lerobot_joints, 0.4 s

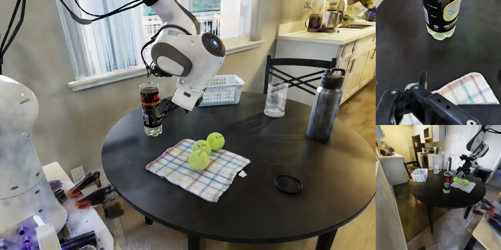R joints 19 8 -30 -137 57 125 50, 490 37 147, 9 61 -79, 98 -19 -3, 89. Camera 13 -577 505, 59 67 -46, 74 -67 -3
{"j1.pos": 19.5, "j2.pos": 7.7, "j3.pos": -30.4, "j4.pos": -136.6, "j5.pos": 57.3, "j6.pos": 124.7, "j7.pos": 49.7, "grip.pos": 100}

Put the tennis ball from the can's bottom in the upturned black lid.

{"j1.pos": 20.9, "j2.pos": 1.8, "j3.pos": -31.5, "j4.pos": -141.1, "j5.pos": 33.9, "j6.pos": 137.1, "j7.pos": 67.4, "grip.pos": 100}
